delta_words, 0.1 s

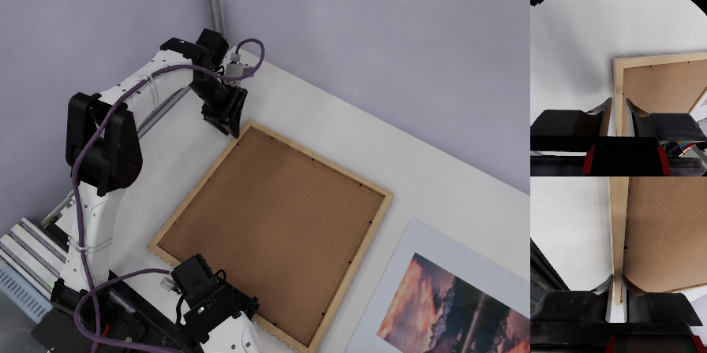R -38 734 66, 2 98 22, 52 -20 83, 17. L -84 709 492, 42 91 7, 80 -33 -50, 31. Camera 756, 0 89 45, 100 0 0

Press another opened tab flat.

R right 6 down 23 near 18 tipnear 5 tipright 1 close 17 L right 0 tipaway 0 close 14
